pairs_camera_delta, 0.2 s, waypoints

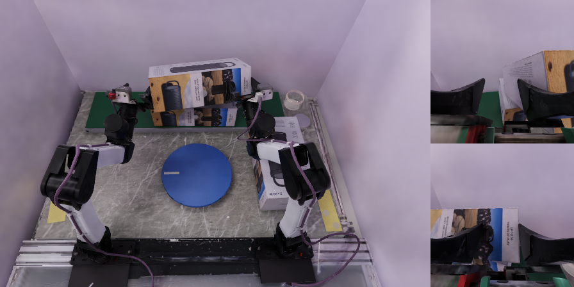R 89 -217 913, -23 -97 4, 94 -21 25, 85. L -276 -201 929, 13 -97 20, 99 11 -7, 82. Camera 956, 5 -55 -83

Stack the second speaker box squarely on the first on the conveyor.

R: position x=-21 y=+3 z=+38 rotation rx=-3.4 ry=+0.3 rz=-2.7 grip=-1 | L: position x=+31 y=+0 z=+33 rotation rx=-3.9 ry=+2.4 rz=+2.8 grip=+3
